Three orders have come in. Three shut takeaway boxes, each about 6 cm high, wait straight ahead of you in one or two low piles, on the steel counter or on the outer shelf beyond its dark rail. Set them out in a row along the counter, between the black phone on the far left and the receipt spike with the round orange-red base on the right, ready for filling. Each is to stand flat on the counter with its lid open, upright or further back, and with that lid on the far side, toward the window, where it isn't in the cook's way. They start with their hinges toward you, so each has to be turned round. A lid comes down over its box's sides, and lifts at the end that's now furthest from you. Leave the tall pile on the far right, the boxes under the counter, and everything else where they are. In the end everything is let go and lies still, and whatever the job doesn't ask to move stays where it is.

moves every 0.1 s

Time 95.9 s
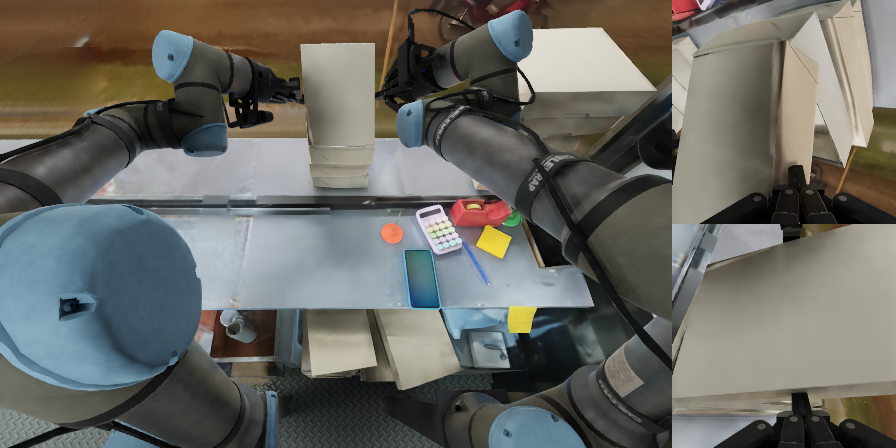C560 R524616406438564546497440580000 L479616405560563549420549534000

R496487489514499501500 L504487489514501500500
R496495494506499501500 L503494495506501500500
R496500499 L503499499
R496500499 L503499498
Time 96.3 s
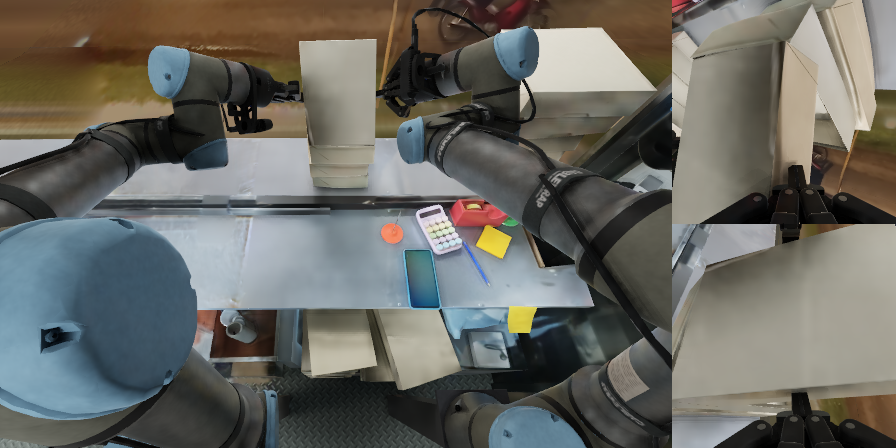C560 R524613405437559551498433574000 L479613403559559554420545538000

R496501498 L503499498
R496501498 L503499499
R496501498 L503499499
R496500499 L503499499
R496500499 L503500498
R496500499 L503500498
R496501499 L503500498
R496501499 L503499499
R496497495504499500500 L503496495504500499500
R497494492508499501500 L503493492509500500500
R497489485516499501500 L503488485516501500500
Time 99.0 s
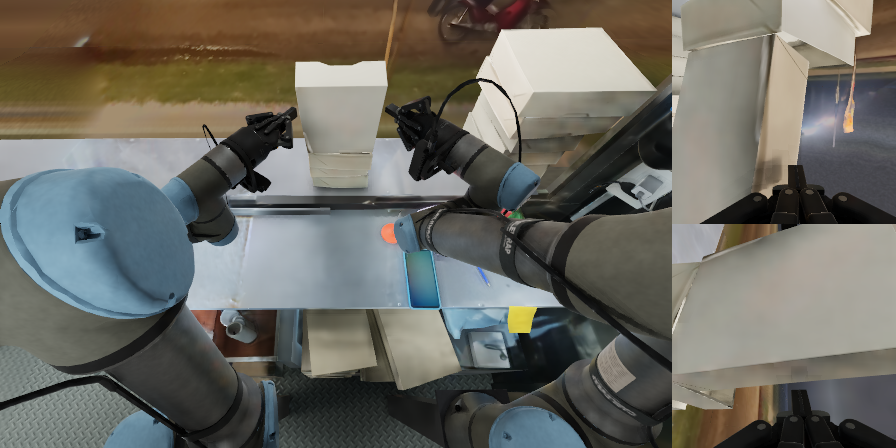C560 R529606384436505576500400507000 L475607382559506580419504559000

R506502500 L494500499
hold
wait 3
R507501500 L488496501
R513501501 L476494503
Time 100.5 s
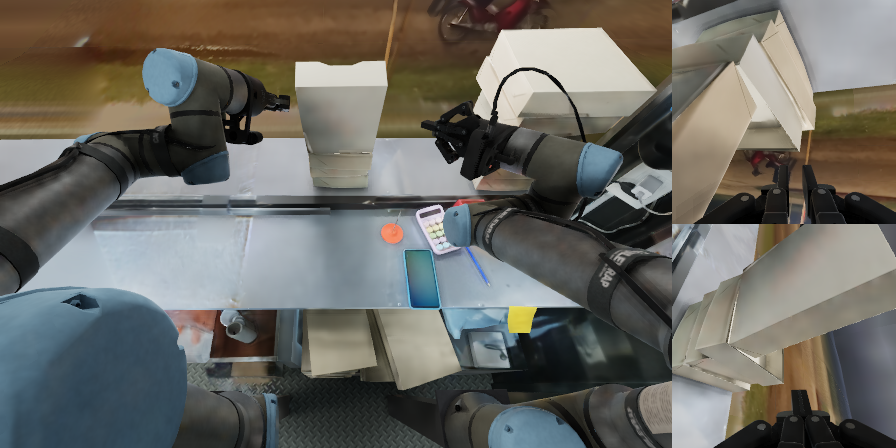C560 R548610374433530568500409541000 L467616398533573560406517530017

R525504481483499501500 L501521525466490510509
R525504481483499501500 L501521524466490511505
R525503481483499501500 L503519522465490511509
R524503481483498501500 L505519521465490511505
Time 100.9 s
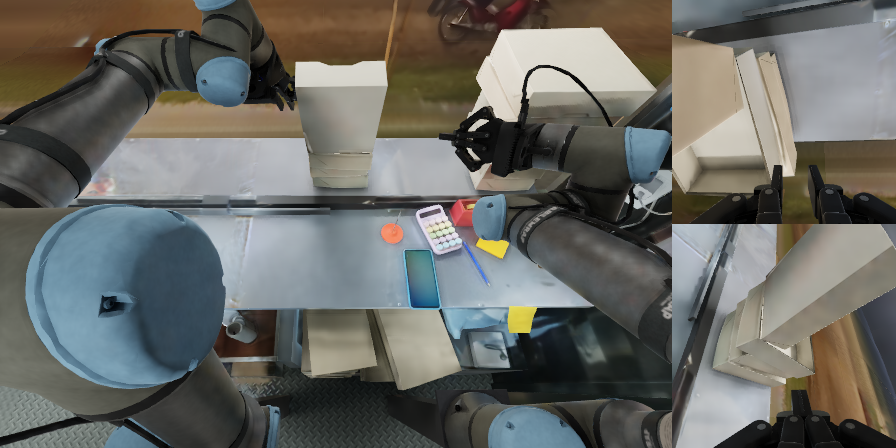C560 R557612367431544558500420560000 L468623407515596525401513511026

R525502481483498501500 L518522526467490510521
R525502481484498501500 L529528532470491510516
R521501484487499501500 L534526529477493507525
R515501488490499501500 L529522521482495506512
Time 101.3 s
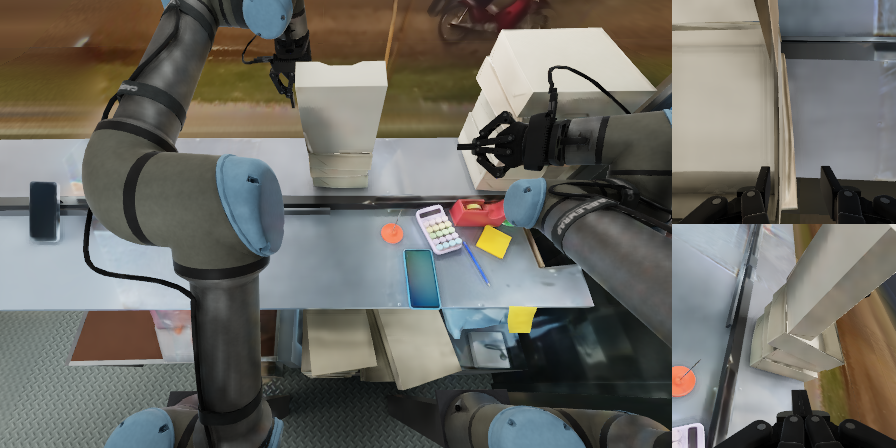C560 R565613361430553548500432574000 L476630417504600493400503498045

R507500494495500501500 L517512510490497503509
R503499498 L507508504496499501500
L500503500
hold
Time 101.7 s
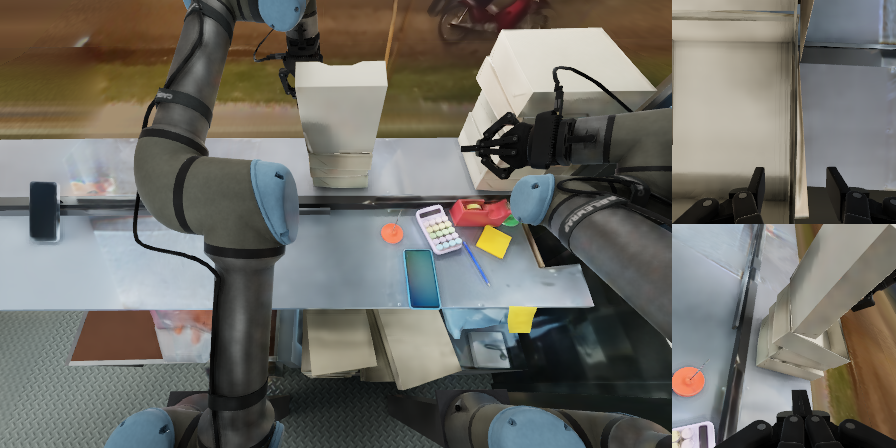C560 R567613359429554546500436577000 L480633419502599486400501496055

hold
hold
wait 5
L500507499
L500513498
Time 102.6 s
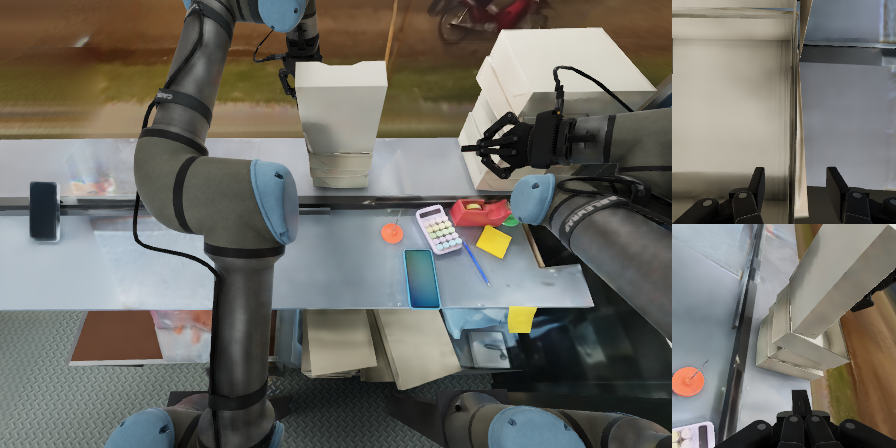C560 R567613359429554546500436577000 L480635419502599485400501496055

L500520497500501500491
L501521498500501500491
L501523499500501500478
L501521500501500500486
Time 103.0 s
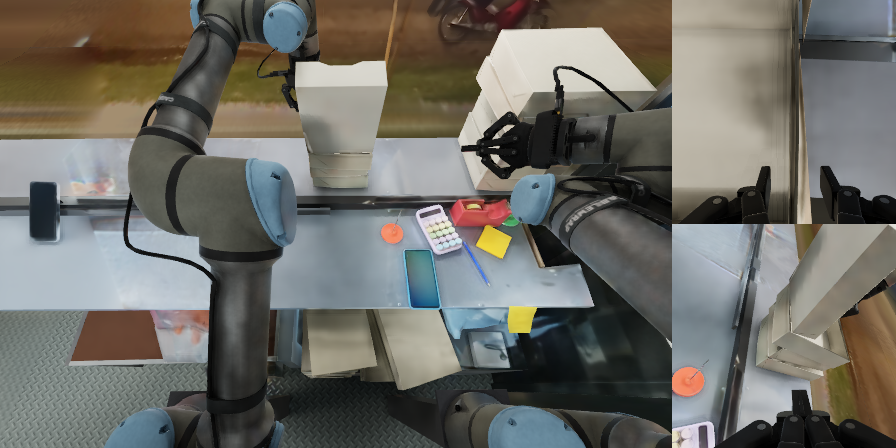C560 R567613359429554546500436577000 L480645419502599485400501496039

L500515499501500500480
L500511499501500500493
L501503499500500500468
L501499500500500500475
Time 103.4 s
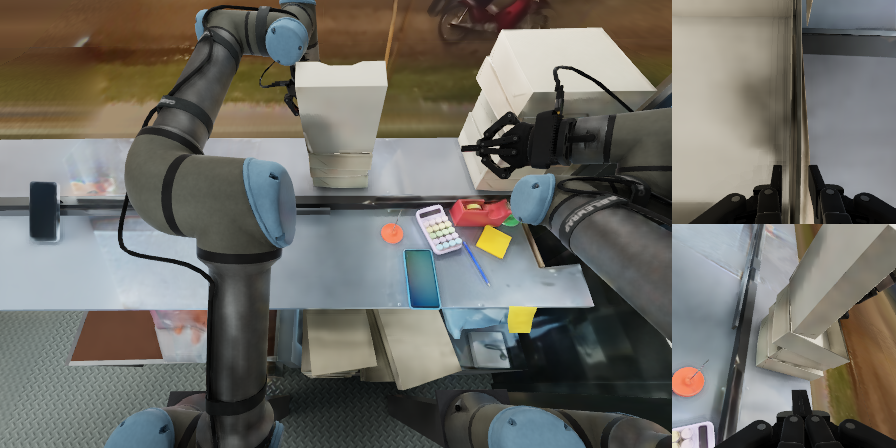C560 R567613359429554546500436577000 L480649419502599485400501496019

L501496500500500500475
L501500500500500500486
hold
hold
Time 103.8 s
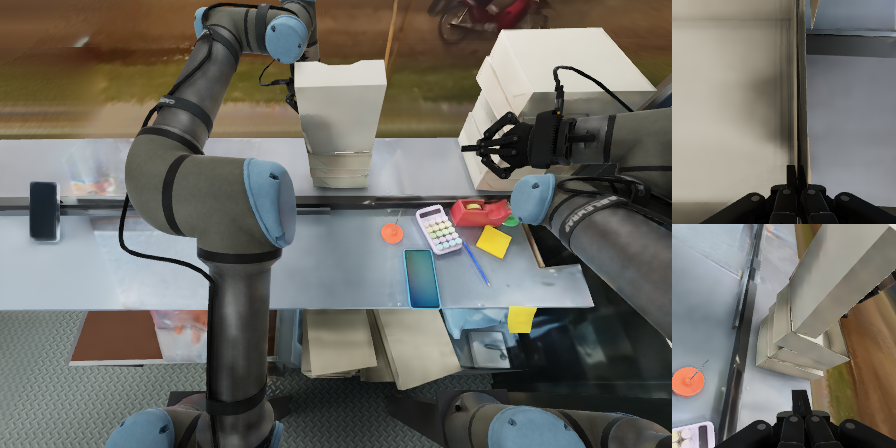C560 R567613359429554546500436577000 L480648419502599485400501496002

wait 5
L500492500
L500484500
L500476500
L499475500
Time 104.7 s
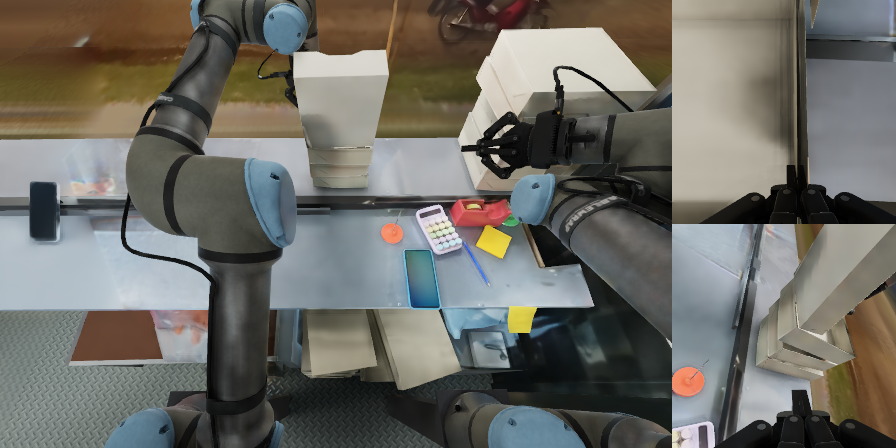C560 R567613359429554546500436577000 L480642418502599485400501496002

L499483500
L500493501
hold
hold
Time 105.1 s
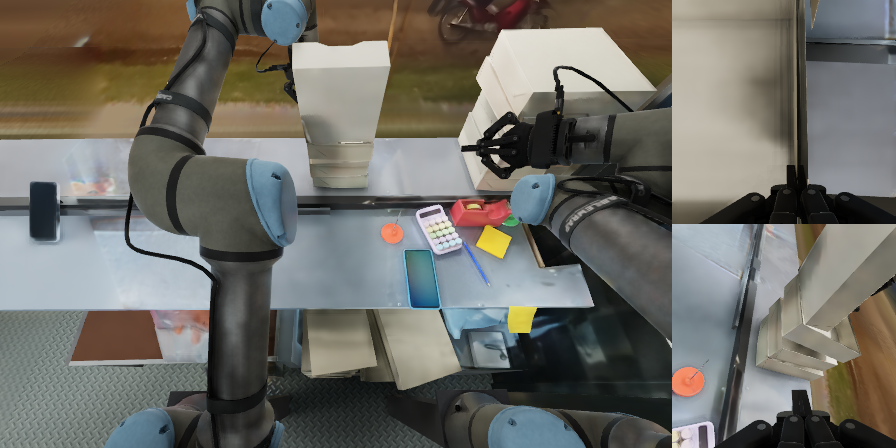C560 R567613359429554546500436577000 L480640419502599485400501496002

hold
hold
L487500491500495500498
L475500483500489500498
L454497468501480500498
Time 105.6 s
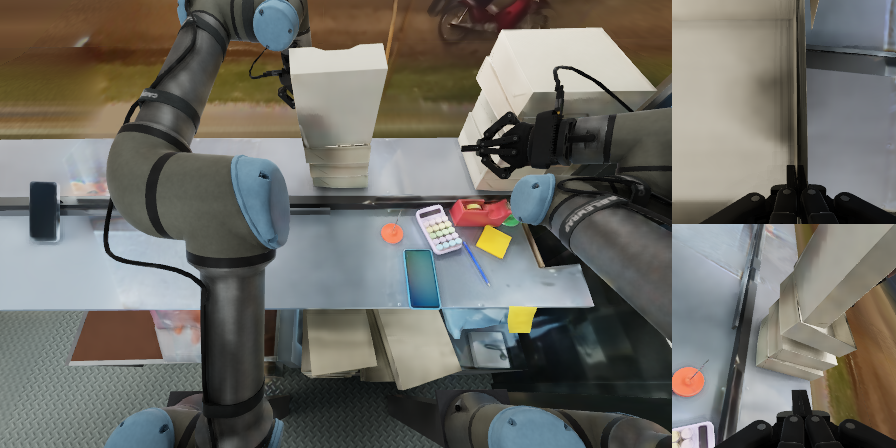C560 R567613359429554546500436577000 L475641414503599485401501487002

L444495460501474500498
L438496452501470500498
L440496453500470500498
L443496452500470500498
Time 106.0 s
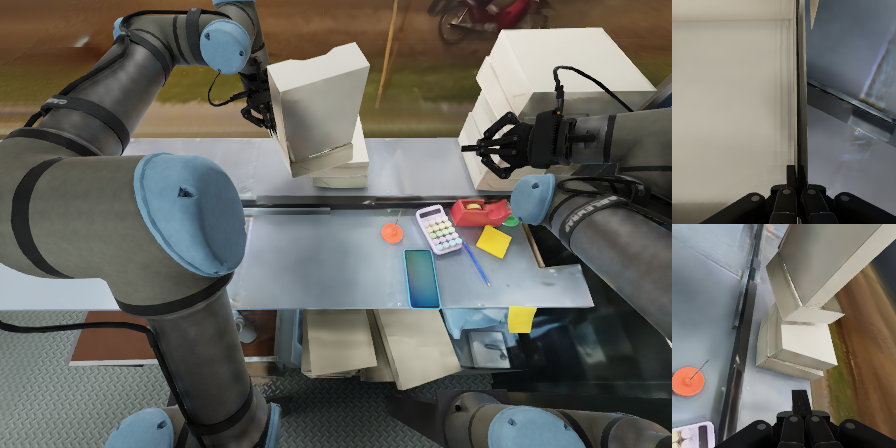C560 R567613359429554546500436577000 L453640398508599487412501453002

L444496452500470500498
L448497452501470501498
L449497453501470501498
L452498454501470500498
